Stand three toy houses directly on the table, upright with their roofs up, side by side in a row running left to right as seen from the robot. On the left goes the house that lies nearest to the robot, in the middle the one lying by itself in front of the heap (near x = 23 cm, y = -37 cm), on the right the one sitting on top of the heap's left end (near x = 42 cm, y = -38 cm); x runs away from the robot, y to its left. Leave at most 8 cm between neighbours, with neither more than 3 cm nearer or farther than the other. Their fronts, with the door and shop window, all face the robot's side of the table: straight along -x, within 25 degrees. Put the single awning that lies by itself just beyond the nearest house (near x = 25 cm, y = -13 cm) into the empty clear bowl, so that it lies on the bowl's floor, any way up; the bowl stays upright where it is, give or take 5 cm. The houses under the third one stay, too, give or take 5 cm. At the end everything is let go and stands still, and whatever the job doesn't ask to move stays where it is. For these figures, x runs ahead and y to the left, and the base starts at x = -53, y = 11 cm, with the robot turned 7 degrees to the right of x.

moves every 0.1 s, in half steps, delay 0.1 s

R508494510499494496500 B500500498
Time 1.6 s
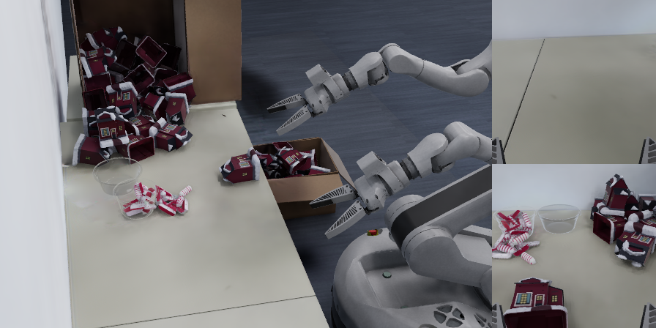C534 R526795751412546488486499599119e681772767 L548798632414547481481506598119e703772653 E500527

R515492519498490491500
R530488544491480492500
R546486560487472495500
R567502576488468488500
R583514567490464480500
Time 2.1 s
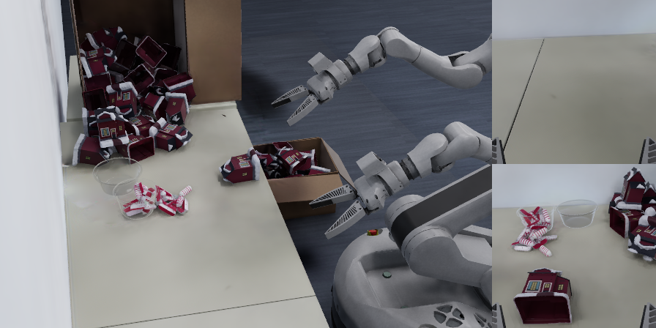C534 R534792759419550469469509595119e679773781 L548799632414547481482506598119e703772652 E500527

R579516554497470473495
R576522537504474466495
R556512517505482472500
R534502515508490479500
R529502499508492481500
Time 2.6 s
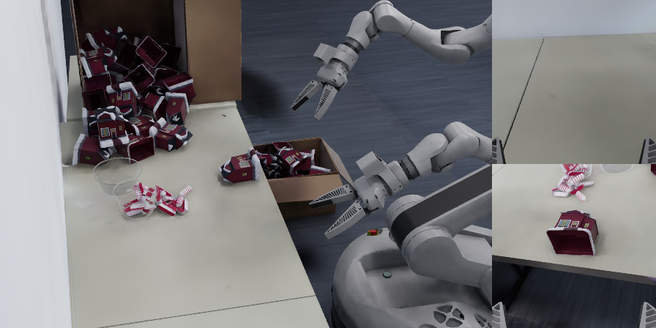C534 R552797767443566451451520585114e673766805 L548799632414547481482506598119e703772652 E500527

R520498500507494485500
R519498497507496487500
R515502509508498487500
R515502515513498486500
R512496514512500488500
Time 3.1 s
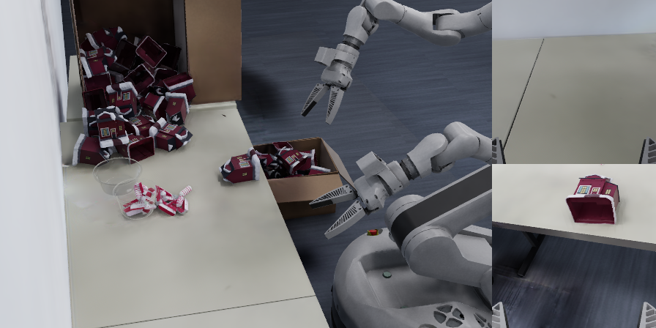C534 R560800763457576452449524583114e667756815 L548799632414547481482506598119e703772652 E500527

R510492514512500488500
R515494507515500485500
R513488507517500487500
R504478509516500491500
R510482502514502490500
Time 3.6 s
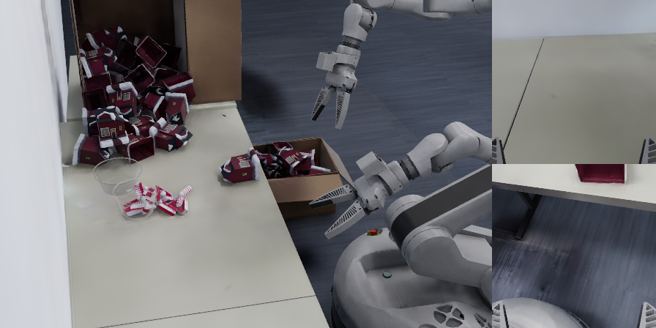C534 R568803761471587461450521584114e659741822 L548799632414547481482506598119e703772652 E500527

R508480501514502490500
R512482500516502491500e468444498
R511476498516502493500
R514474499517504495500
R531484496522504492500
